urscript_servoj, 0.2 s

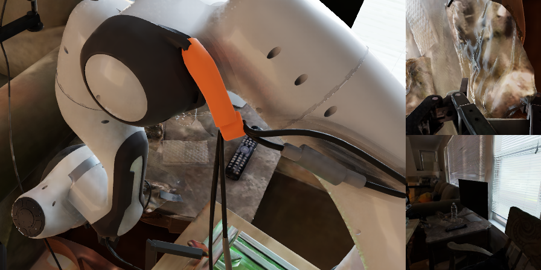R joints 94 62 1 -105 -82 133 73, 534 -80 36, 10 -70 -71, -9 71 -70, 53. Camera 118 309 875, 32 -60 -73, -82 -56 10
servoj([1.6421, 1.0791, 0.0142, -1.8328, -1.4248, 2.3150, 1.2722])
rq_move(97)

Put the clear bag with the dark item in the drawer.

servoj([1.6004, 0.9734, 0.0381, -1.9330, -1.4054, 2.3566, 1.2354])
rq_move(217)
